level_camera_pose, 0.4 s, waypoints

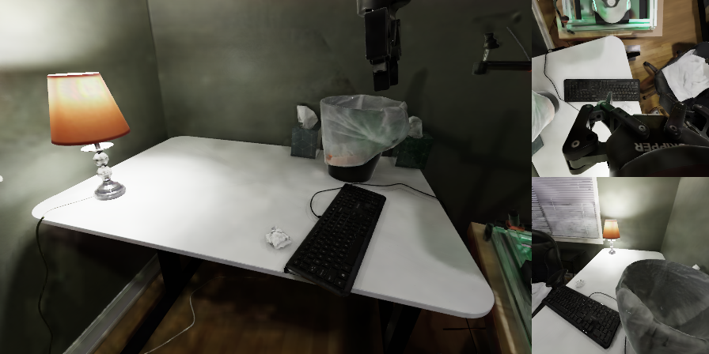R 199 60 445, 19 97 -15, -53 -3 -85, 89. Camera 442, 0 45 89, 100 -1 0
R550515361519597485447497415089

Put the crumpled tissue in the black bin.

R523549372508599494448499415089
